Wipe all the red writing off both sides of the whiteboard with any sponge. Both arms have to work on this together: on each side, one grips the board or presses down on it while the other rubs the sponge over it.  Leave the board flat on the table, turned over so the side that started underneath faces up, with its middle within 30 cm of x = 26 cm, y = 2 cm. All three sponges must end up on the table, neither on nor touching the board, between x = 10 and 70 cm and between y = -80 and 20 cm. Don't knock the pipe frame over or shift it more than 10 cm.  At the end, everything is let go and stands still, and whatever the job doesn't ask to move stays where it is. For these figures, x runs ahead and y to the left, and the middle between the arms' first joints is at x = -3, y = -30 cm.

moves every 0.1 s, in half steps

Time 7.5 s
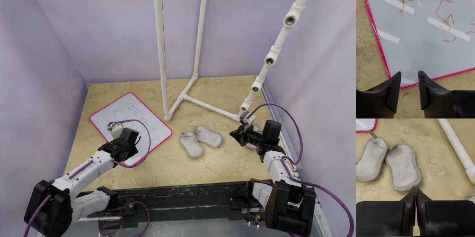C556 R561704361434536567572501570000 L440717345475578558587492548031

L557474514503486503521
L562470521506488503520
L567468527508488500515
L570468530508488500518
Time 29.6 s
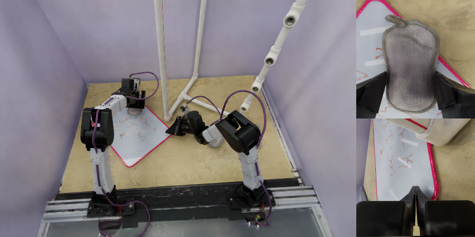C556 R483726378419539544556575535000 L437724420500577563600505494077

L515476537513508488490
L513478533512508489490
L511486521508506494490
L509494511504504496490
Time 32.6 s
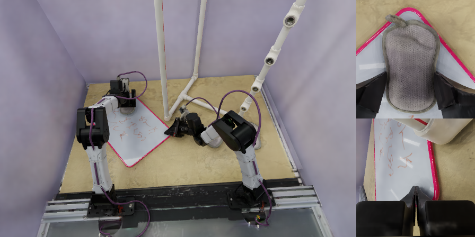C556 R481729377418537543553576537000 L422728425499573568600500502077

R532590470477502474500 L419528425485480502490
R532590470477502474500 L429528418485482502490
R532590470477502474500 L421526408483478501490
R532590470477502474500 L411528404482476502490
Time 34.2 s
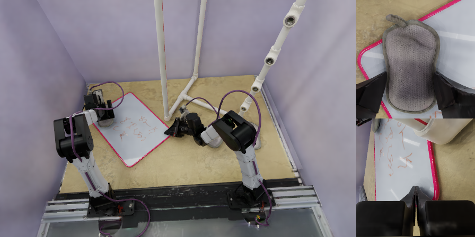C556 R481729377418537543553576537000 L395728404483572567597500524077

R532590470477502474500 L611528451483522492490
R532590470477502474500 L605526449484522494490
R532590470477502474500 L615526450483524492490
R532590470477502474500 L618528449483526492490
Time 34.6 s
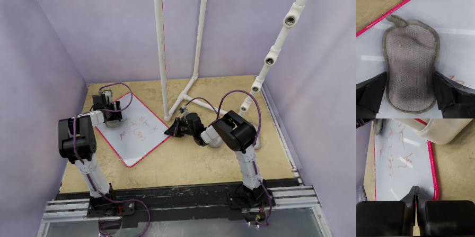C556 R481729377418537543553576537000 L407728403489573568599501515077

R532590470477502474500 L603528450484522494490
R532590470477502474500 L608528449484524494490
R532590470477502474500 L609528447484524494490
R532590470477502474500 L599528449484522494490
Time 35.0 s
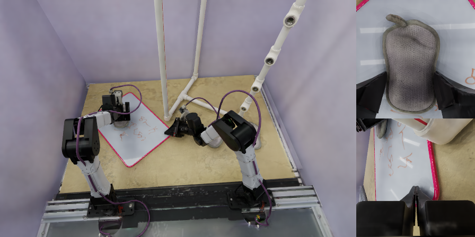C556 R481729377418537543553576537000 L420728403497573569600501504077

R532590470477502474500 L603528447483524495490
R532590470477502474500 L605528446484524497490
R532590470477502474500 L596528446484522497490
R532590470477502474500 L602528443484524497490
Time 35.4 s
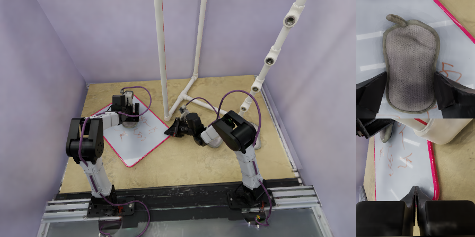C556 R481729377418537543553576537000 L433728402504572569600501493077

R532590470477502474500 L600528442483524498490
R532590470477502474500 L587528444483520498490
R532590470477502474500 L582528423483522498490
R532590470477502474500 L571528402482522500490
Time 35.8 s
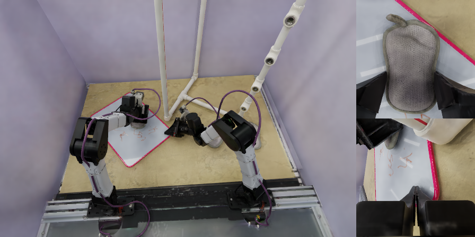C556 R481729377418537543553576537000 L445728400512572568598501483077

R532590470477502474500 L551528401482516500490
R532590470477502474500 L556530392480520501490
R532590470477502474500 L562528392483522501490
R532590470477502474500 L554528398483520501490
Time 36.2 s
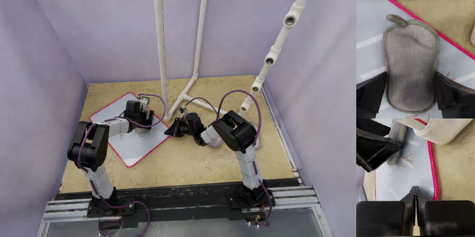C556 R481729377418537543553576537000 L453728391517573567597501474077

R532590470477502474500 L559530392482522502490
R532590470477502474500 L558530393482522502490
R532590470477502474500 L548530401482518502490
R532592470477502474500 L544530418483516501490
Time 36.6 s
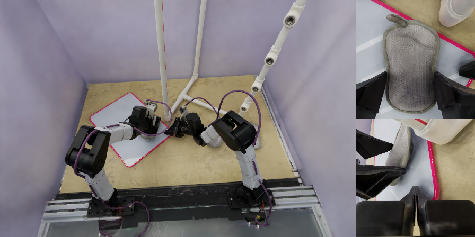C556 R481729377418537543553576537000 L462728383524573564594501465077

R532590470477502474500 L535530440483512501490
R532590470477502474500 L490528448485500505490
R532590470477502474500 L452528452486488506490
R532590470477502474500 L417528452486478509490
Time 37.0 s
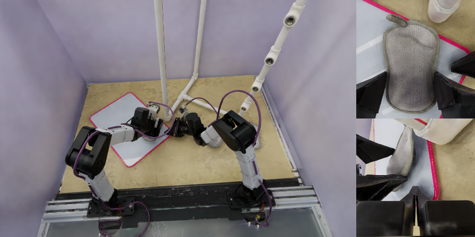C556 R481729377418537543553576537000 L464728381525573564593500463077

R532592470477502474500 L425526452486480509490
R532590470477502474500 L407528451484474509490
R532590470477502474500 L402528450485472508490
R532590470477502474500 L409528448485472508490
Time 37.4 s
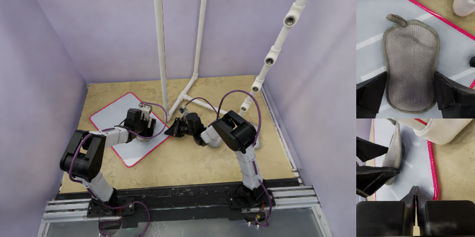C556 R481729377418537543553576537000 L454728380519573566596501472077

R532590470477502474500 L398528446485470508490
R532590470477502474500 L399528448483468507490
R532590470477502474500 L411528447485472505490
R532590470477502474500 L403528446485470505490
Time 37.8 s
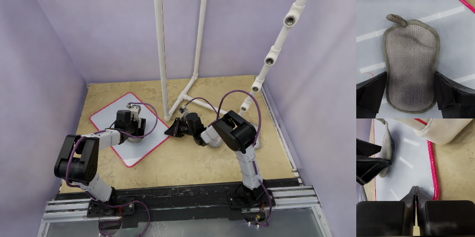C556 R481729377418537543553576537000 L441728379510573568599501484077

R532590470477502474500 L405528445485470505490
R532590470477502474500 L418528445485472505490
R532590470477502474500 L415528445483472504490
R532590470477502474500 L423528445485474502490
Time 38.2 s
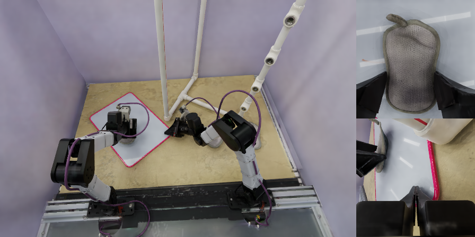C556 R481729377418537543553576537000 L430728377502573568600501496077

R532590470477502474500 L423530445485474502490
R532590470477502474500 L443528447485480502490
R532590470477502474500 L456530447485484502490
R532590470477502474500 L463530448483486501490
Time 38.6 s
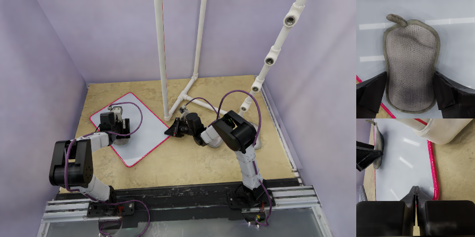C556 R481729377418537543553576537000 L421728376496573568600501504077

R532590470477502474500 L460528448483484501490
R532590470477502474500 L460528448483484501490
R532590470477502474500 L466530448483486501490
R532592470477502474500 L473530449483488501490
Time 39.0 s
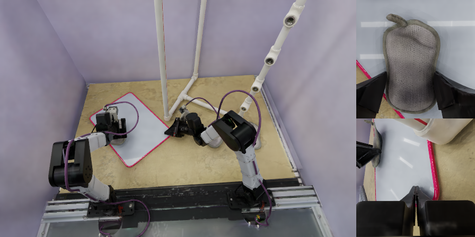C556 R481729377418537543553576537000 L417728376493573568600501509077

R532590470477502474500 L476530449483488501490
R532590470477502474500 L476530449483488501490
R532590470477502474500 L477530450483490501490
R532590470477502474500 L483528450484490499490
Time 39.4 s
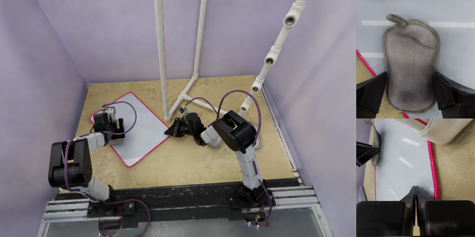C556 R481729377418537543553576537000 L414728376491573568599501512077

R532590470477502474500 L487528451484492499490
R532590470477502474500 L494528452484494499490
R532590470477502474500 L496528453484496499490
R532590470477502474500 L496528453484496499490
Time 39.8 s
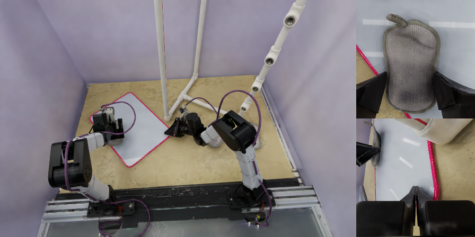C556 R481729377418537543553576537000 L413728375490573568599501513077

R532590470477502474500 L496528453484496499490
R532590470477502474500 L498526458484496499490
R532590470477502474500 L499526462484496499490
R532592470477502474500 L501524469486498501490
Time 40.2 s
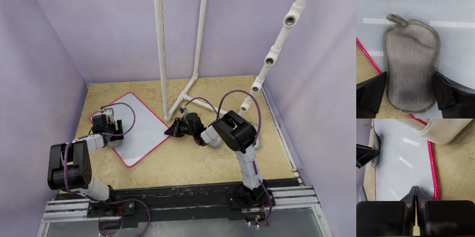C556 R481729377418537543553576537000 L412728373489573567599501514077

R532590470477502474500 L501524472486498501490
R532590470477502474500 L501522474487498499490
R532590470477502474500 L502522477487498499490
R532590470477502474500 L502522477487498499490
R532590470477502474500 L501500493497498500490
R532590470477502474500 L500480508504500501490
R532590470477502474500 L497460524513500501490
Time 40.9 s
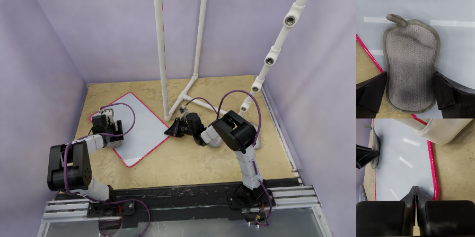C556 R481729377418537543553576537000 L412728372489574566599502515077

R532590470477502474500 L498442541521500503490
R532590470477502474500 L480428528521502503490
R532590470477502474500 L461412514521502503490
R532590470477502474500 L457410510523504504490
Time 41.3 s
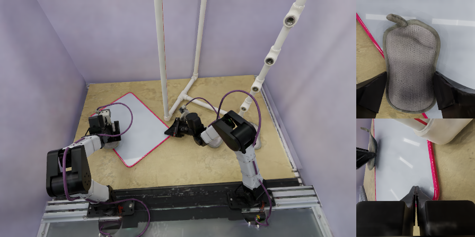C556 R481729377418537543553576537000 L408725369486575565598503518077

R526570477483500480500 L451422501523508504490
R520550483488500484500 L453442496520516505490
R516538488489500488500 L456460490517518502490
R510520495495500493500 L452468481516518503490
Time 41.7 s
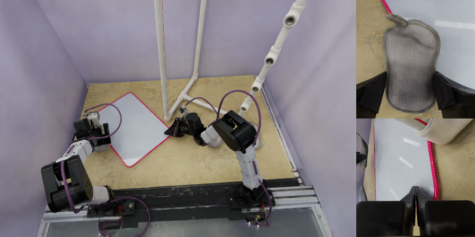C556 R481729377418537543553576537000 L399721362485574565598503519077

R504500501500500497500 L452466481517522505490
R500488506504500501500 L454462488519522506490
R502482507 L448462489520524507490
R500476506 L448464489520524507490
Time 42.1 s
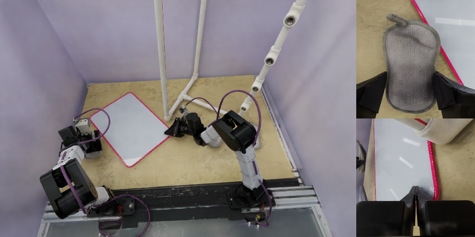C556 R481729377418537543553576537000 L390721353486575565598502518077

R500472506 L453466490517524508490
R503466505 L451480489517524508490
R500458506 L451492491518524510490
R502454504 L453496498518522510490
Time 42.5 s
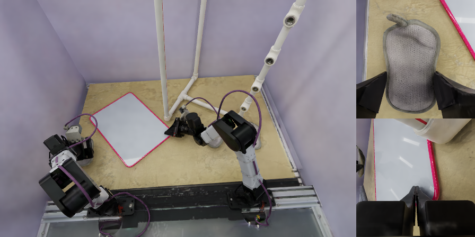C556 R481728377418538542554576536000 L382723344488575565599502516077

R502452486518500498514 L470506513516520509490
R501452466535500494509 L483504531519520509490
R501458445548500489514 L490494542520518510490
R502462435556500485500 L484486545522514512490
